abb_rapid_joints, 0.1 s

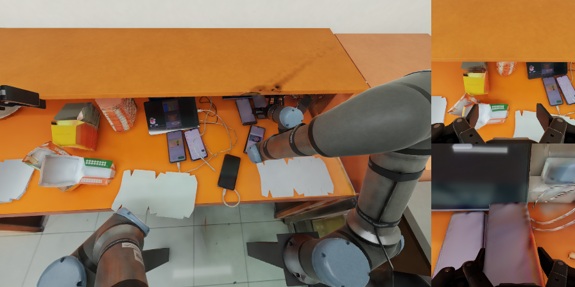R joints -70 -124 -124 23 78 12, 668 -314 40, 72 3 -69, 4 -100 0, 80. L joints -43 -53 -110 -86 69 42, 375 414 429, 50 1 -87, 1 -100 -1, 87. Camera 71 -7 759, 48 -5 -87, -6 -100 3
T_ROB_R: MoveAbsJ [-70.4,-124.2,-123.9,22.7,77.8,12.0], vmax, fine, tool0;
T_ROB_R: g_MoveTo 80.1;
T_ROB_L: MoveAbsJ [-43.3,-52.8,-109.6,-85.6,69.3,41.9], vmax, fine, tool0;
T_ROB_L: g_MoveTo 87.3;

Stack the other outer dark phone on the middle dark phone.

T_ROB_R: MoveAbsJ [-68.3,-124.1,-124.1,22.6,77.3,12.6], vmax, fine, tool0;
T_ROB_R: g_MoveTo 66.6;
T_ROB_L: g_MoveTo 87.5;
